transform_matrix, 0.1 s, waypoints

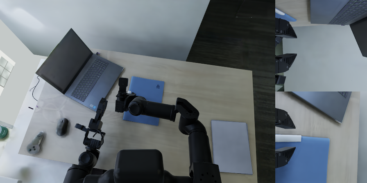R 517 62 56, 50 -5 -86, -11 -99 0, 46. L 444 196 141, 95 -29 5, -5 0 100, 39. Camera 74 -16 1228, 37 1 -93, -1 -100 -2
right matrix: 0.856 -0.113 0.504 0.517 -0.099 -0.994 -0.055 0.062 0.507 -0.003 -0.862 0.056; gripper: 0.046
left matrix: 0.294 -0.050 0.954 0.444 0.956 0.000 -0.295 0.196 0.015 0.999 0.048 0.141; gripper: 0.039

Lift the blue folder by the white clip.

right matrix: 0.856 -0.114 0.504 0.517 -0.098 -0.993 -0.058 0.060 0.507 0.000 -0.862 0.038; gripper: 0.045
left matrix: 0.294 -0.051 0.954 0.444 0.956 -0.003 -0.295 0.195 0.017 0.999 0.048 0.141
